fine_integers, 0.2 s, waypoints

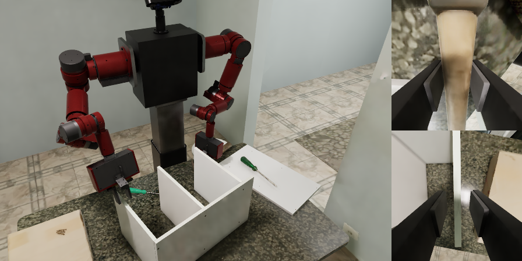R 546 -387 284, 33 7 -94, 21 -98 0, 30. L 242 121 18, -2 -4 -100, -93 -36 3, 29. Camera 1285 -494 1039, -73 38 -56, 46 89 0
54636,-38703,28439,-30484,-3227,-5209,2957,24183,12053,1754,25546,-17515,144,2875

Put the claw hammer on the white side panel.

54646,-38704,28421,-30488,-3249,-5202,2969,24164,12046,2971,25543,-17520,173,0
